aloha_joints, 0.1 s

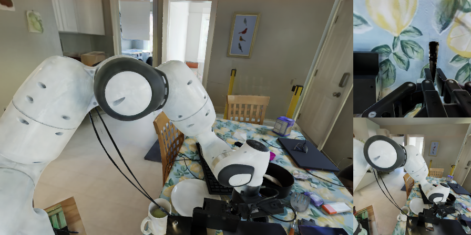R joints -16 36 -7 -109 7 146 -87, 584 -244 32, 2 -1 -100, -87 50 -2, 8. Camera 91 -407 655, 61 67 -41, 76 -65 6
[-0.279, 0.635, -0.119, -1.897, 0.126, 2.548, -1.513, 0.10]

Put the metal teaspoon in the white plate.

[-0.272, 0.547, -0.131, -1.896, 0.108, 2.435, -1.506, 0.00]
